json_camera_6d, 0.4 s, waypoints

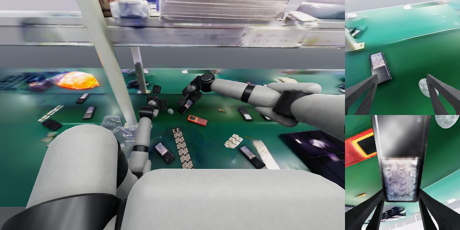R 121 -93 705, 11 40 91, -72 -60 35, 52. L -83 -98 735, 23 -34 91, 96 24 -16, 80. Base. Camera 566, 1 -69 -72
{"right": {"position": [0.121, -0.093, 0.705], "rotation": [-0.683, 0.696, -0.222, -0.722, -0.598, 0.349], "gripper": 0.052}, "left": {"position": [-0.083, -0.098, 0.735], "rotation": [0.162, -0.908, -0.386, 0.958, 0.238, -0.158], "gripper": 0.080}, "base": [0.000, 0.000, 0.000]}

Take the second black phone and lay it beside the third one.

{"right": {"position": [0.114, -0.112, 0.722], "rotation": [-0.674, 0.697, -0.245, -0.732, -0.589, 0.342], "gripper": 0.033}, "left": {"position": [-0.063, -0.080, 0.722], "rotation": [0.215, -0.871, -0.442, 0.915, 0.338, -0.221], "gripper": 0.082}, "base": [0.000, 0.000, 0.000]}
